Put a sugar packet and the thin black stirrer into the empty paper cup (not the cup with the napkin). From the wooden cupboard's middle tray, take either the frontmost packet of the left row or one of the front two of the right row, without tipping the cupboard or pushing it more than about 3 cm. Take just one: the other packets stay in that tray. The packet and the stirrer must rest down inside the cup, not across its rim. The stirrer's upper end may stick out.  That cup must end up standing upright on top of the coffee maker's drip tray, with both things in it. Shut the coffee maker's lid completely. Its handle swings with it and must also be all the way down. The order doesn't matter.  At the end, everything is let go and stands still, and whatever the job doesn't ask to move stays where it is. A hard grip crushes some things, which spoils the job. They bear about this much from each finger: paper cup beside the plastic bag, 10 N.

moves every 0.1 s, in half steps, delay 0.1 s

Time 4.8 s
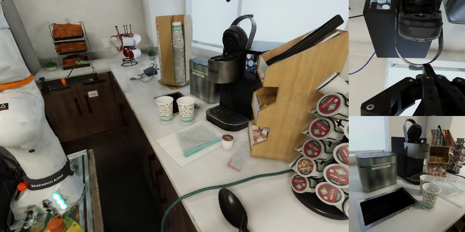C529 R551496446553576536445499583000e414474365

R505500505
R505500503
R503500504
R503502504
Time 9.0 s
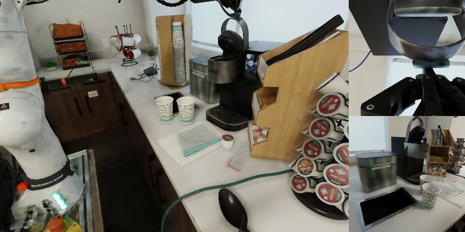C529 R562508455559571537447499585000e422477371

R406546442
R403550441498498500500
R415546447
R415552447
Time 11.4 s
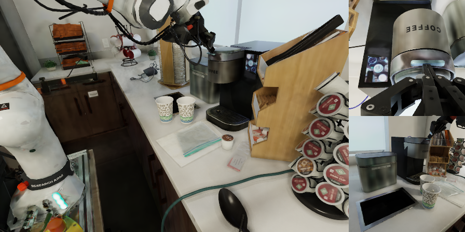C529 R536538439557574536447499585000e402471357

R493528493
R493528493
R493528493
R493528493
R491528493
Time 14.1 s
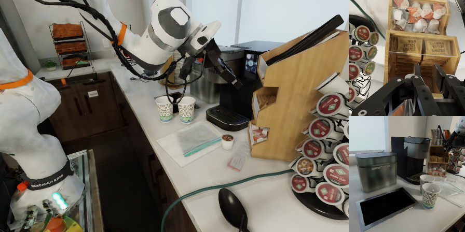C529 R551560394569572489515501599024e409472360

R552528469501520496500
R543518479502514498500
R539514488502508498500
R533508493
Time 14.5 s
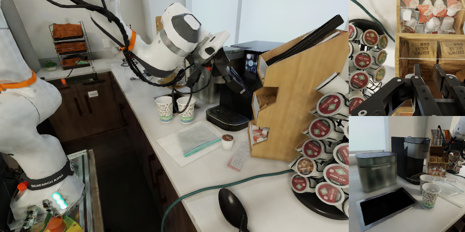C529 R557566389568572483524501597024e417474360

R531506493
R528506496
R526504496
R523502494
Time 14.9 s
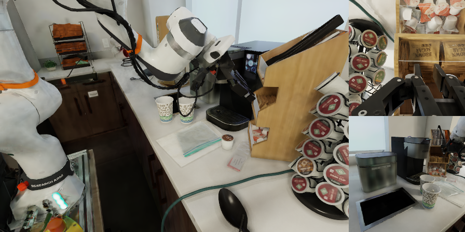C529 R561569388568572483524500597024e421475359

R523502494
R523502492
R519498493
R513494494
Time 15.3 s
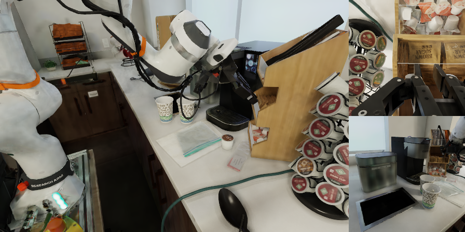C529 R563571388568572483524500597024e424476359

R510490496
R508488497
R508488497
R508488497
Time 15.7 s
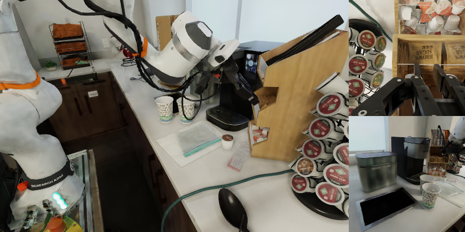C529 R564571388568572483524500597024e425477358

R505490495
R503494495
R499498496
R500498498
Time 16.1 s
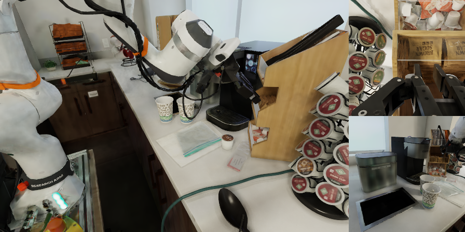C529 R564570387568571483525500597024e425477358

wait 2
R511510502
R523522502
R523522502
R529528503500498500500
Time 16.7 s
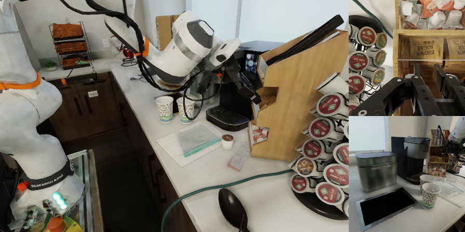C529 R565570387568571482525500597024e426477358

R531528503
R531526503
R527524504
R523520504
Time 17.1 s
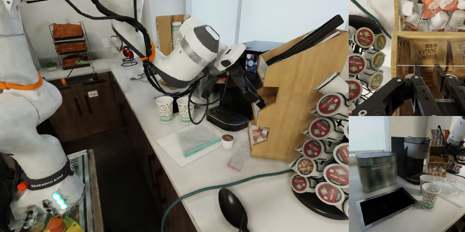C529 R569574386568571482525501597024e430479358

R521518505
R517514505
R515514506
R515514506
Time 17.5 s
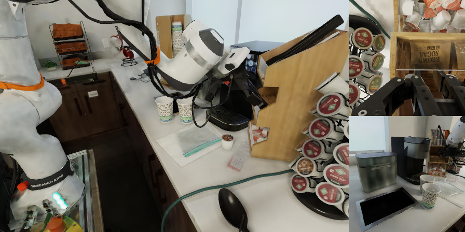C529 R571576385568571482525501597024e433481357

R513514508
R509510509
R508508509
R504504510
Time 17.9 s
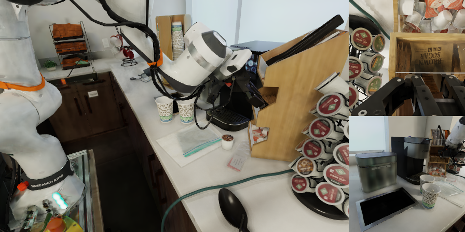C529 R573578385568571482525501597024e435481357

R504504510
R503504508502498500476
R503504508502498500476
R501506508502498502479
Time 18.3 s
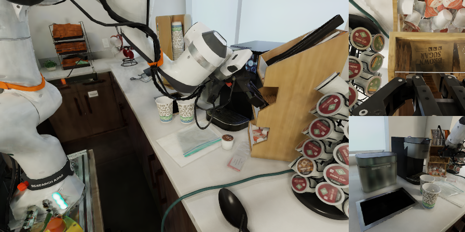C529 R573577385569570482525501597021e435482357

R501506508502498502479
R501506506502498502480
R501506506
R501506506
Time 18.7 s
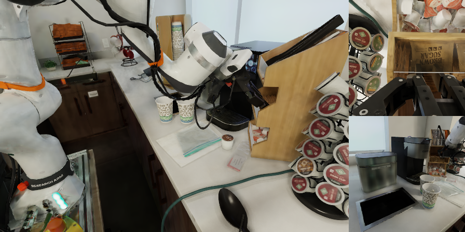C529 R573578386569570482525501597020e435482357

R501504506
R501504504
R501504504
R501504504
R501504504
R501504504
R501504504
R501504504
R501504504
R501504504
R495490505498498490490
R489476506495498479490
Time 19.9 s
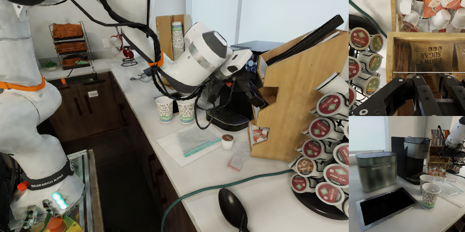C529 R573578386569570482525500597020e435482358

R487456506492498465490
R482436503489500455490
R475414496488504453490
R464396492488506453490
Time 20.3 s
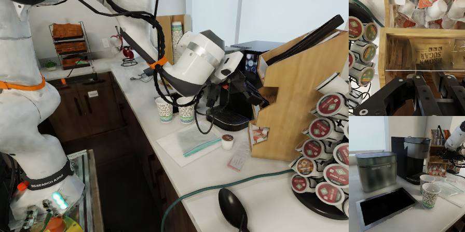C529 R574575388579558482522500598020e434481359

R437400496492506463490
R411412500494504475490
R412434494494504485490
R402452497494504491490
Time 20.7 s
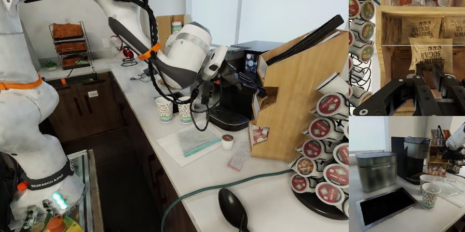C529 R569565391587546481522498598020e426477361

R395464501495504497490
R397474504496506499490
R398482518496504501490
R401486530494502503490
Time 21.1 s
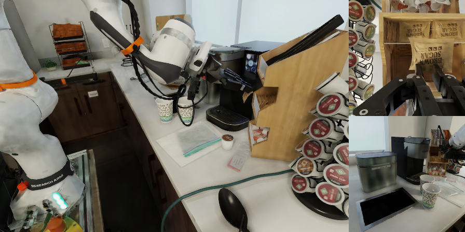C529 R558562395587546482521497598020e417474361

R405492538493500505490
R412496543493498505490
R416498546491498506490
R420502547491498506490
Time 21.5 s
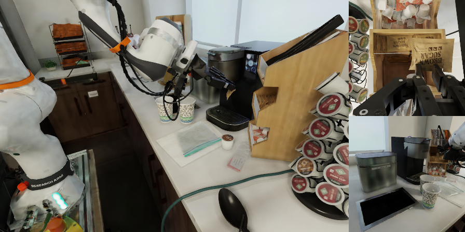C529 R547564405585550486519496598020e410473362

R440496528490500502490
R442498528490500502490
R440500532490498504490
R434502541491498506490
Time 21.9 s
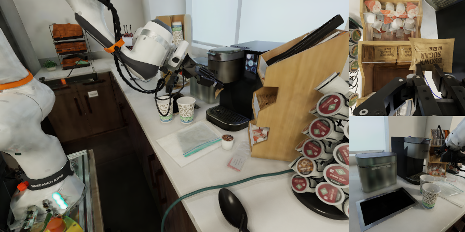C529 R540566415584553488516496599020e408472363

R444496527490498502490
R444496529490498502490
R442498532490498502490
R436502541490498504490
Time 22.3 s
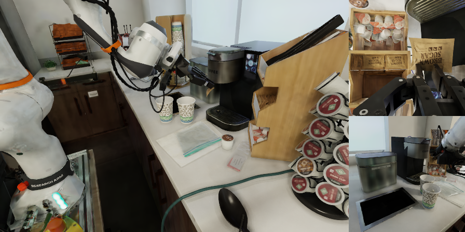C529 R533568425582556491513496599020e407472365

R448498527492498501490
R446502529492498503490
R446504531490498504490
R443506535491498506490
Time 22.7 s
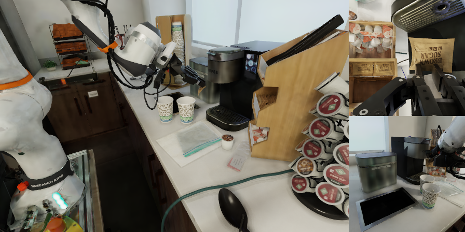C529 R526570434580559495510496599020e406472366

R450506528490498504490
R454512515491500506490
R458516503491500506490
R461516494491502508490
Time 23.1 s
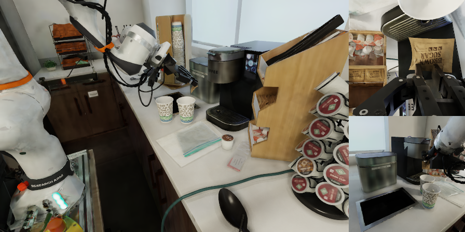C529 R519572442578562497507496600020e405472367

R464514490491502506490
R468510489491502506490
R471508486490502504490
R475506486490502502490
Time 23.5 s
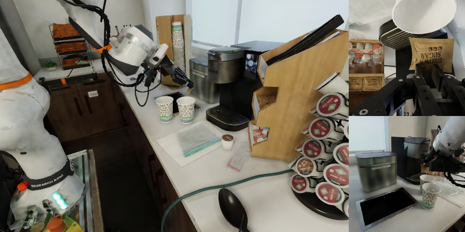C529 R515575444575566497507496600020e405472367

R475506486490500502490
R475506486490502502490
R477504483492502501490
R481500483492502501490
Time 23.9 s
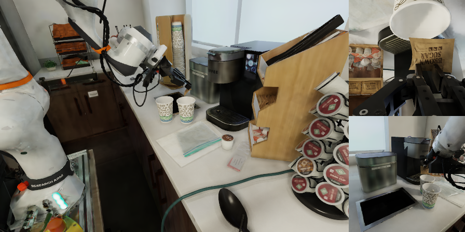C529 R512577445574567498507496600020e405472368

R487498480492502499490
R488496478490502500490
R490496477489502498490
R490496477491502497490
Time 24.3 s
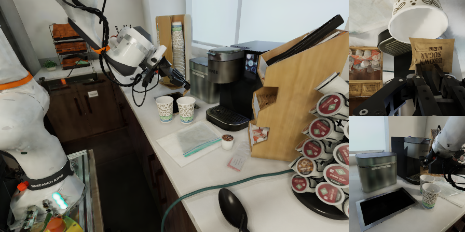C529 R511577446573568498507496600020e405472368

R490496477491502497490
R491494479491502497490
R493490483
R496488486
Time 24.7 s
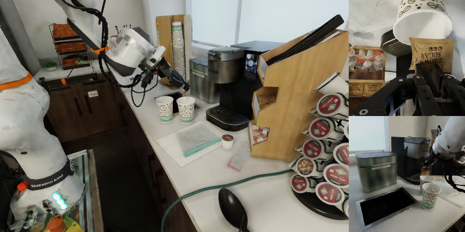C529 R510578444573568495508499600020e405472368

R498490490
R501494494
hold
hold
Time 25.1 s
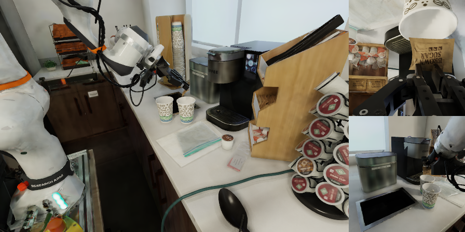C529 R510576443574567494508501600020e403472367

R501504504
R501504504
R501504504
R501504504
R501504504
R501504504
R503504504
R503504504
R503504504
R503502504
R503500504
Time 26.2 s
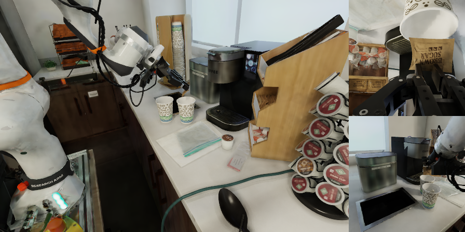C529 R510577443574567493508501600021e403472367

R503498504
R503498504
R503498504
R507520505502498498490
R511544504501498494490
R513562504501500492490
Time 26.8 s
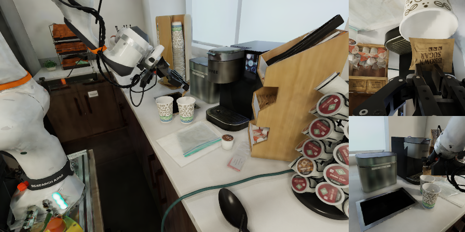C529 R510577443575566494508501600021e404472367

R511568504501500492490
R509550505501502494490
R509538505501502494490
R509528505501502492490
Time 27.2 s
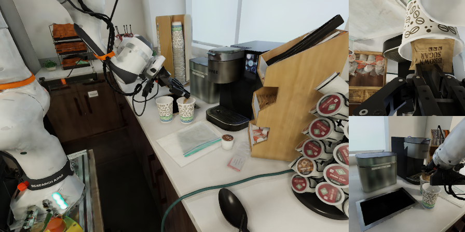C529 R511587443575566495507501600021e410474370

R509524503501502492490
R507516503501502494490
R507514503501502494490
R507510503501502494490
